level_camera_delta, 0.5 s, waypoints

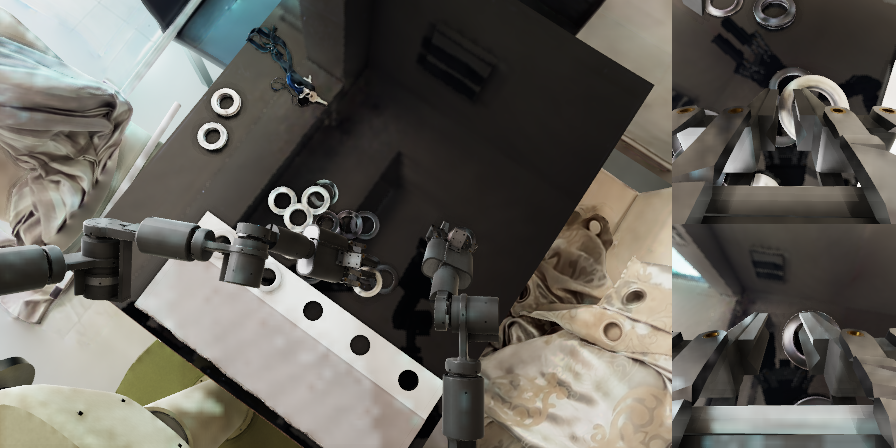R 258 1167 209, 25 80 54, 91 0 -42, 28. L 70 1148 126, 62 78 -10, -17 1 -99, 12. Camera 1202, 0 98 19, 100 0 0

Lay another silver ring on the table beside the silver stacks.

R499485499500501500503 L498473502500500501497
